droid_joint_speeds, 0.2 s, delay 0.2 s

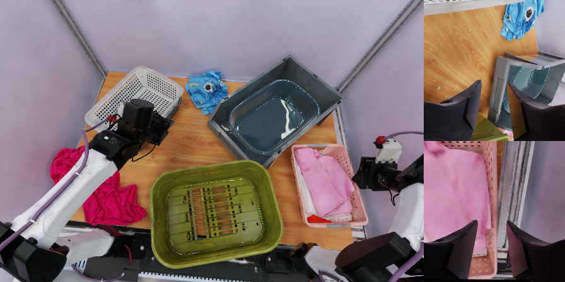R joints -44 86 69 -48 -23 -45, 273 -507 134, 55 1 -83, 9 -99 5, 43. L joints -22 80 69 -34 -12 -79, 372 159 205, 72 -6 -69, 61 -44 66, 39. Camera 39 -11 831, 42 2 -91, 8 -100 1

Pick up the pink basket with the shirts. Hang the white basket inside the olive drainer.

[0.01, 0.00, 0.00, 0.01, -0.02, -0.02, 0.53, 0.88, -0.13, -0.17, 0.08, 0.35, 0.55, 0.54]
